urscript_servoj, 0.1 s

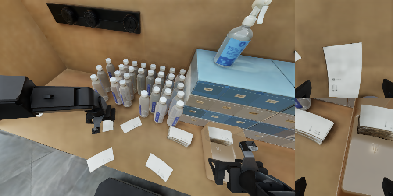R joints -27 61 13 -129 -62 -28 88, 489 -314 146, 56 14 -82, 25 -97 0, 94. L joints 103 -38 -114 98 -19 -71 27, 547 222 53, -2 -1 -100, -41 91 0, 87. Torso joints 120. Base. Camera 363 -52 571, 61 15 -78, 27 -96 3
servoj([-0.4721, 1.0606, 0.2245, -2.2599, -1.0829, -0.4845, 1.5403]) # right
rq_move(14) # right
servoj([1.7958, -0.6618, -1.9815, 1.7156, -0.3299, -1.2443, 0.4694]) # left
rq_move(32) # left
set_torso([0.120])
set_base([0.000, 0.000, 0.0000])

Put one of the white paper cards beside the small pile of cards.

servoj([1.7967, -0.6528, -1.9958, 1.7131, -0.3476, -1.2333, 0.4786]) # left
rq_move(28) # left
set_base([0.000, 0.000, 0.0002])
